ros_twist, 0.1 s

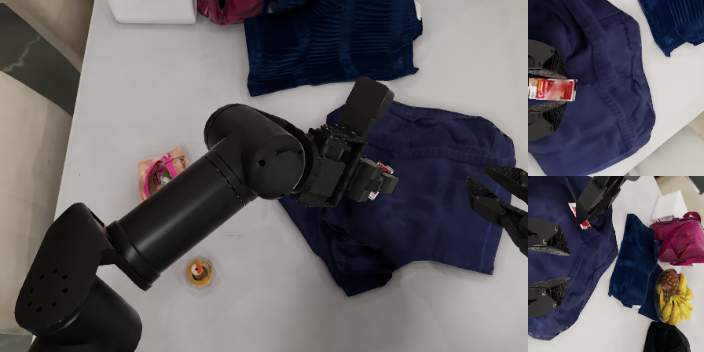R 388 -312 170, 79 22 -58, 26 -97 -1, 29. L 449 -187 93, 15 -55 -82, -74 -62 27, 29. Camera 200 59 958, 31 -7 -95, -21 -98 0

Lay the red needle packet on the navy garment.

right_twist: {linear: {x: 0.000, y: 0.000, z: 0.000}, angular: {x: 0.00, y: 0.00, z: 0.00}}
right_gripper: {position: 0.030}
left_twist: {linear: {x: -0.003, y: 0.007, z: -0.014}, angular: {x: 0.00, y: 0.00, z: 0.00}}
left_gripper: {position: 0.022}
